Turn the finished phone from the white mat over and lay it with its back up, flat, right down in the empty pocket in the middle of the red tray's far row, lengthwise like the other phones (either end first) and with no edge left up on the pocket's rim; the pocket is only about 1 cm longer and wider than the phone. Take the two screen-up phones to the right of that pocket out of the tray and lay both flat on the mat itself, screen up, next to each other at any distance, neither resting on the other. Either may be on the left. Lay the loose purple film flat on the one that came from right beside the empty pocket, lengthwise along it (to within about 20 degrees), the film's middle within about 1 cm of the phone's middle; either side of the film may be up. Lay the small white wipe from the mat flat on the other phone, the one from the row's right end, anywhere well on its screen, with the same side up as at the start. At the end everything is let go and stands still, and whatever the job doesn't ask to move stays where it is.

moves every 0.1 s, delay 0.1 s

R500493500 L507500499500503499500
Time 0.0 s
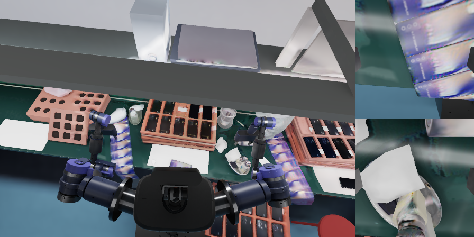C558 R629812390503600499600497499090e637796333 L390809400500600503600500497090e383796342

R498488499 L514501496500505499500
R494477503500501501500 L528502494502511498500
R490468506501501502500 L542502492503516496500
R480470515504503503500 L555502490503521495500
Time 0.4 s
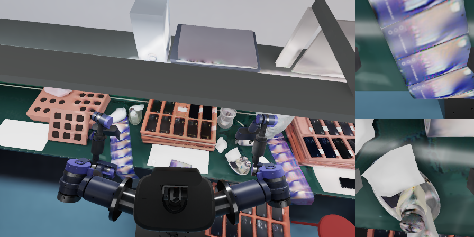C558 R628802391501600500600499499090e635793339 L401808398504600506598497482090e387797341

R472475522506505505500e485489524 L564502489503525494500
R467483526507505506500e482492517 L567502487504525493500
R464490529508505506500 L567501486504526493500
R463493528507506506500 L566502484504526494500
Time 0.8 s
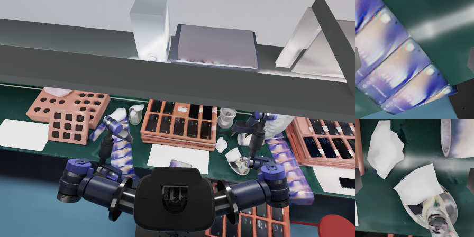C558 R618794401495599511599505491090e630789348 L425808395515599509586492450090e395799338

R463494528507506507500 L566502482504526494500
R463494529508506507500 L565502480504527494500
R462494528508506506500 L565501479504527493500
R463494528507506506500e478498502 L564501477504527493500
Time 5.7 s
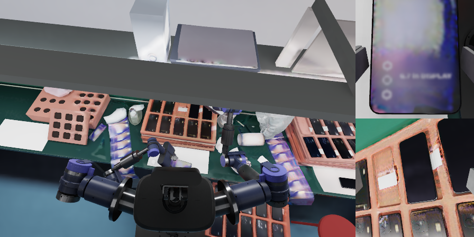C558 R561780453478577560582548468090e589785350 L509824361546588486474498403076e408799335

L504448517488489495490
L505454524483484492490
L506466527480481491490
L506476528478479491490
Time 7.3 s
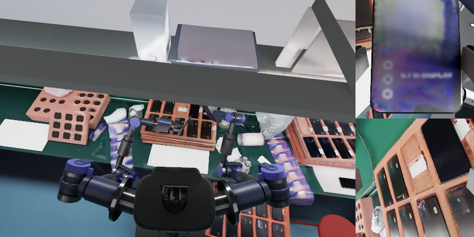C558 R552777444459560568546579459090e582793330 L519779409596528504529404497077e419799334

R485497480500509525500 L504484528479480491490
R483497480500509525500e497513448 L504483529479480491490
R485498482500508522500e507513454 L504484524483483493490e505500496
R488499484500507518500 L504487519486487494490e496500501
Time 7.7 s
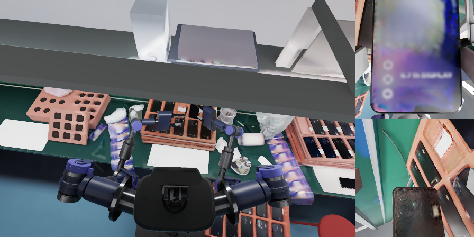C558 R546775437449541576509590457090e579798312 L521772421595521524512407534077e421799330

R492500489500505512500 L501493513492491496490
R494500493500503508500e516508485 L501495508495495498490
R498499497500501504500e520508496 L501497504498498499490e490500506
Le487501505
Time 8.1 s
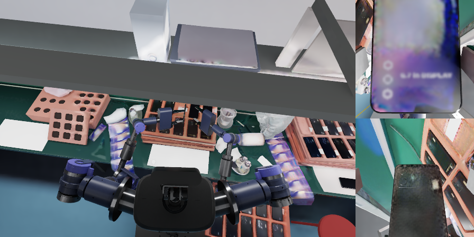C558 R542775433448534578495590457090e580800302 L522770425593520531505410543077e421799330

hold
hold
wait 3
R494500501
R489500501
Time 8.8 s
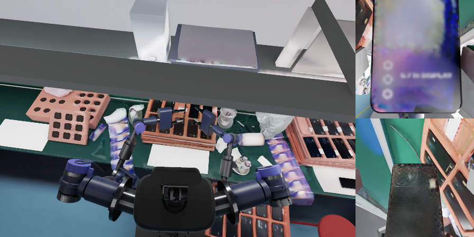C558 R542775433448534578494590457090e582801302 L522770425593521531506410543077e419799332

R479500502e511504505
R470500503501500501500e513505508
R474500503
R478500502
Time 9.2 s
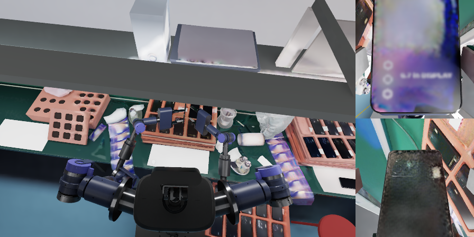C558 R532775434448533579494591458090e585802304 L522770425593521531506410543077e419799332

R485499501e512503511
R490499500e521506514
R496500501501499498469
R499500501500499499469
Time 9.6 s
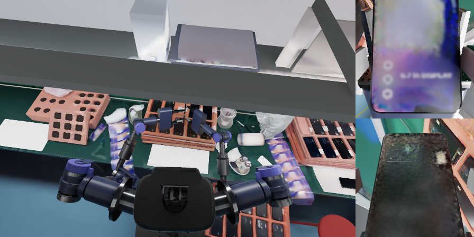C558 R527775435448533578494591458077e587802306 L522770425593521531506410543077e419799332

R500500500500500500482
R501500500500500500482e509502503
R500500500500500500483e509502504
hold
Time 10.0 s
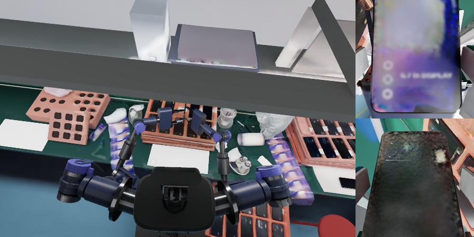C558 R527775435447533578494590458077e589803307 L521770425593521531506410543077e419799331

hold
L500500500500500500514
L500500500500500500514
L500500500499500500505e486500506
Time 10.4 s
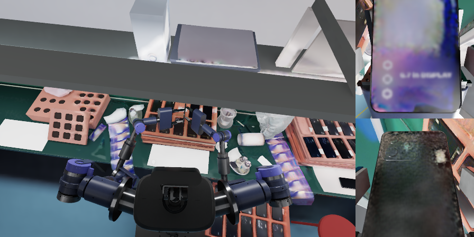C558 R527775435448534578495590458077e590803308 L521770425593521531506410542090e418799332

Re509502504 Le486500506
Re512502506 L492501501
L487500501
L474500501e466502507
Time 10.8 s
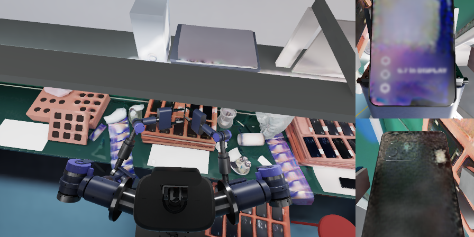C558 R527776435448534578495590458077e592803309 L519769425593520531505410543090e413800333

L460501502500500501500e456502508
R500502502500500498490e512501511 L458507494503503510500
R499503505501499495490e513500516 L461511485504505518500
R499505511502497488490 L468514478505507522500
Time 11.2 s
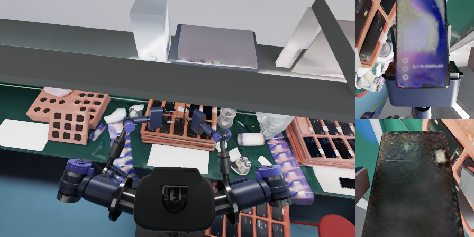C558 R527776436448535578498591458077e594803313 L502772423591531528519410539090e400799338

R498508515502497483490 L476516475506508525500
R497510521503496478490 L478516474507508526500e482485526
R496512525503495473490 L478515473507508526500e488485525
R496512527503494471490 L478515473506507526500
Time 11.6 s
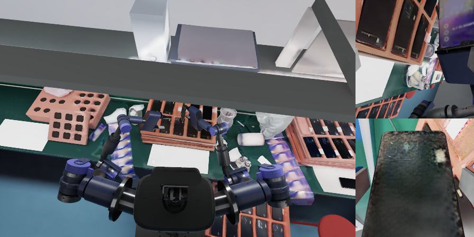C558 R525781444457549576531587461077e595799328 L492778411576561523556421524090e391793349

R496512528504494470490 L477516474507507526500
R497512529504495470490 L477516474507508526500
R496512528504494470490 L477516473506508526500
R496512529504494470490 L477515473507508526500e536500503
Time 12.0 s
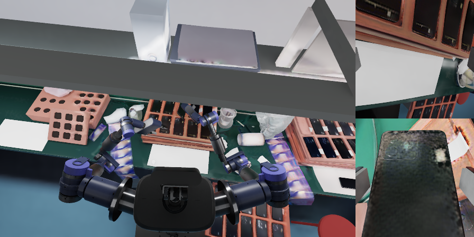C558 R523787455475562574570564470077e592789346 L481785400550583523584447508090e396789355

R498513529504495470490 L477516474507508526500e577520471
R498511529504495470490 L481516470505507525500e571517464
R496511529504495471490 L481515471506507525500
R497512527504495472490e477476515 L484517478506505521500
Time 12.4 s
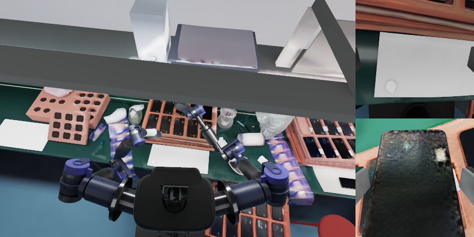C558 R522794468499566576594527479077e586779358 L470791389517594530598485491090e415792348

R498514525503495473490e475478510 L486519484505504516500
R499521517502497483490 L492517492503503509500
R499527509502499492490 L498516497501500503500
R502523504501500497490 L500510500
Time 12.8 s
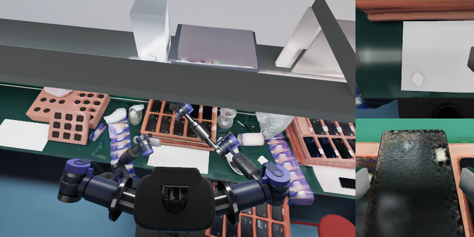C558 R521802475512562578599500485077e579772361 L467797384506594533599499487090e418795342

R503516502 L500504501e491499504
R503507502 L500502502e492499505
R503501501 L500501502
R503500501
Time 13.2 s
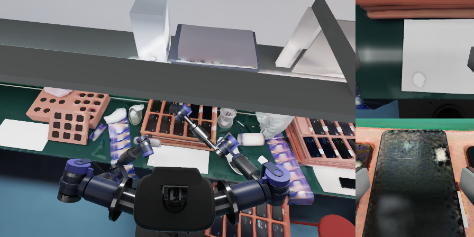C558 R521807475512562577599500485077e579773360 L467798384505594533599499487090e416795342

R503500502 L500502501
R503500502
R503500502
R502500501
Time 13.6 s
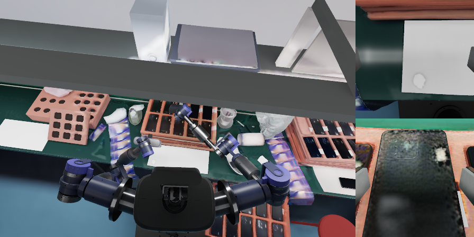C558 R521807475512562577599500485077e579773360 L467799384505594534599500487090e415795342

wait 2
R502504500 L494501503
R504508501 L488502505
R504510500499501500490 L475504510499501500500
R503510500 L464507513497501500500
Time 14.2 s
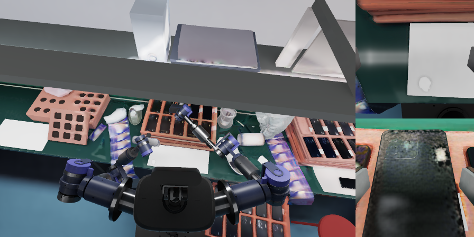C558 R522809476512562577599500484077e579774360 L461799388505594534599501485090e415797338

R501508500 L451509517497500500500
R500506500 L441510522497501500500
R500503500 L438512522496500500500e475504504
L436511524497500500500e455502516
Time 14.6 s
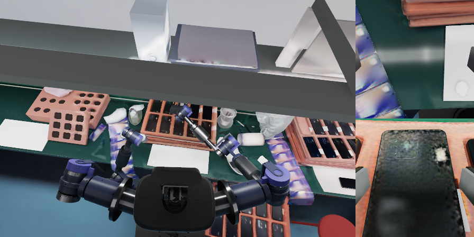C558 R523811476513562577599500483077e579774360 L438804396505596529599500483090e414800330

L434511524498501501500
L433511523498501501500
Re497502496 L434510522499501500500
Re496502495 L432510521500501500500
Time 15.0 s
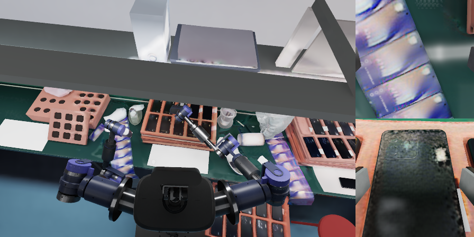C558 R523811476513562577599500484077e579774360 L410808408505596526598500481090e395801334

L433510520501501500500
L433511519501501500500
L433511518501501500500
L433510517501501500500
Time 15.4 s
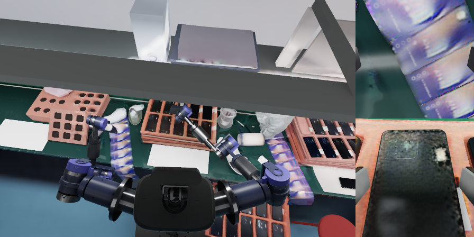C558 R523812476513562577599500483077e579774359 L381813417506596528598500478090e377799335

L444509514501501500500
L454507511
L470504507501500500500
L482502505
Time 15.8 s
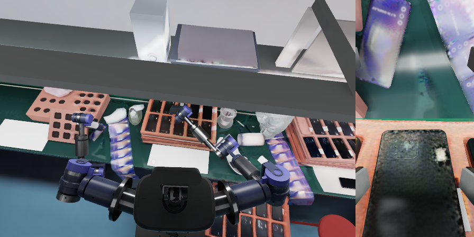C558 R523811476513562577599500483077e578774359 L361816423506596529597501478090e366796334

L492501502
hold
hold
hold
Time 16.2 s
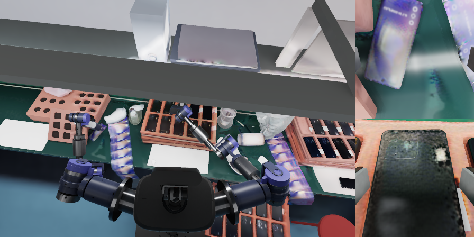C558 R523811476513562577599500483077e578775359 L360816424506596529597501477090e364796334

R499502500 L498505497498500500460
R498503499500499501490 L496510495495500500460
R499502499500499501514 L493514492492500501460
R499501499499500500511 L491518489490501502460
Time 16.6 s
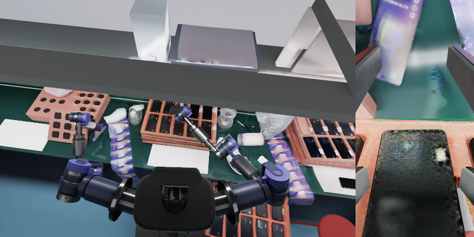C558 R522812476511562578599501485085e578775358 L358821421505597522597500478039e364795334

L491520488490501502467
L491520489491500502484
R501493500 L491517492492500502500
R501486500 L491515494494500502500
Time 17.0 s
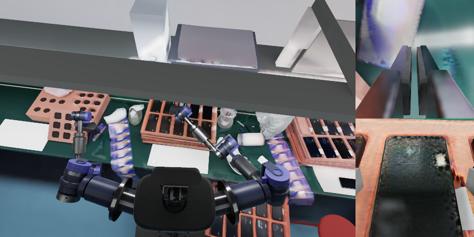C558 R522811475512563577599500485088e579774359 L354829417503600508597499477003e362794335

R506475499497500501500 L491513495496500501500
R512466498493500501500 L492513496496500501500
R534473493482502503500 L492512497497500501500
R551482488473503504500e510479522 L491512498498500500500
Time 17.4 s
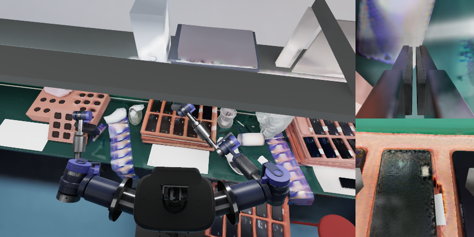C558 R529801473511574567599500484088e580770363 L350834416501600503597500476002e360793336

R550486488473502504500e508476522 L492511498498500500500
R543490490476502504500 L494509498
R525500494486502503500 L496504499
R509506499496501502500
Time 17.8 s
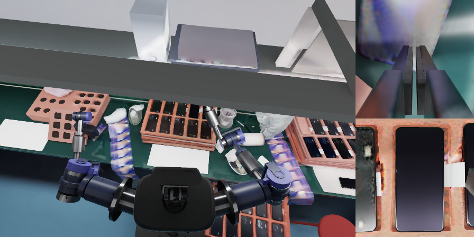C558 R547796469508591540598500481088e584762371 L348838415500600501597500476002e359793335

R502506499
R501502499
hold
hold
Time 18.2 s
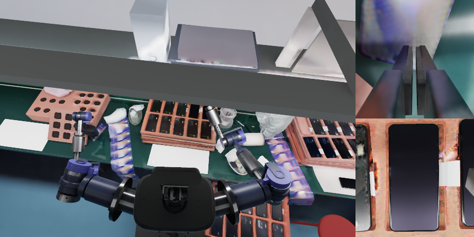C558 R548798468507592539598500481088e585762371 L348838415500600501597500476002e359793335

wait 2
R499505500 L500502500499500500500
R499510500 L500505500498500501500
R499520499500499499500 L500504500
R499529498 L501503500
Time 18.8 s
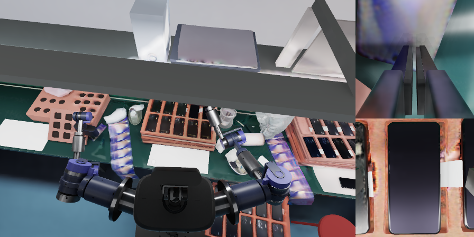C558 R548802468507592539598500481088e585764370 L347839414500600499597500476002e359793335

R500530498 L501502500
R500527499e495509490 L500502500
R500519500e494506492
R499512499
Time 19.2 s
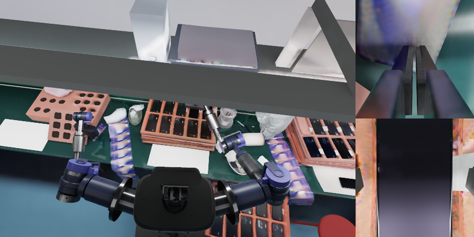C558 R547814468507592539598500482088e585768367 L347840415500600499597500477002e359793335

R500508499
R500507500
R500504500
hold
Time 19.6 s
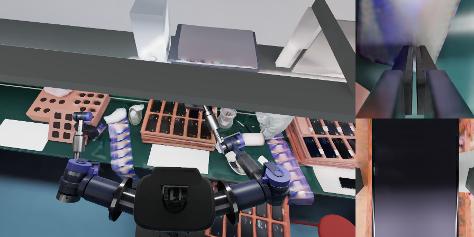C558 R547815468507592539598500482088e585769366 L347840415500600499597500477002e359793335

hold
hold
R500501499499500500471
R500501499499500500471 L500501499
R501501500500499499483
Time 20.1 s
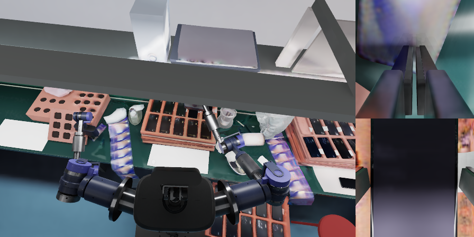C558 R546815468506592539598502482077e584768366 L347840415500600499597500477002e359793335

R502502500500499499483 L501501500501499500500
R502495499500500499483 L502501497
R501488499 L503501493
R500477496 L504501488
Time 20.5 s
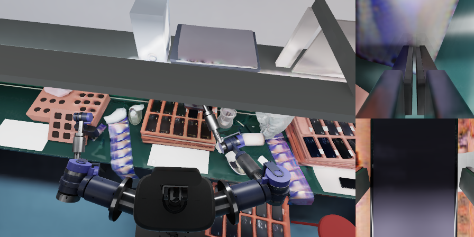C558 R547814468507592539598500482077e584768366 L348840414499600500597501477002e359794333

R497466493 L505500484
R489471475500499500490e487504490 L506500483
R482479459e484515479 L506501483
R477491446 L506502482
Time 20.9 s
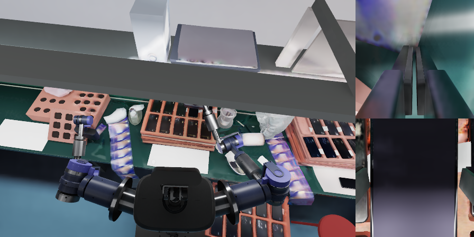C558 R543802457507592538598499483077e580770363 L350840407499600500597501477002e360796328

R475498440500499501490 L506501483
R474501437 L507501483
R474501437500498500490 L506501483
R474501438 L506501483
